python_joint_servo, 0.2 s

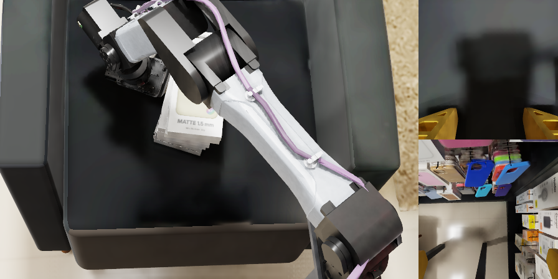R joints -13 77 98 -83 -6 -11, 274 -254 617, 47 0 -88, -1 -100 -1, 93. L joints 123 180 118 -18 18 56, -231 648 14, 16 31 -94, 91 -41 3, 48. Camera -271 14 1236, 11 38 -92, 99 -9 8
right.servo_j([-0.225, 1.346, 1.709, -1.456, -0.101, -0.185])
right.gripper.move(0.093)
left.servo_j([2.155, 3.141, 2.063, -0.320, 0.312, 0.975])
left.gripper.move(0.048)

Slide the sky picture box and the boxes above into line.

left.servo_j([2.128, 3.074, 2.017, -0.305, 0.315, 0.946])
left.gripper.move(0.049)
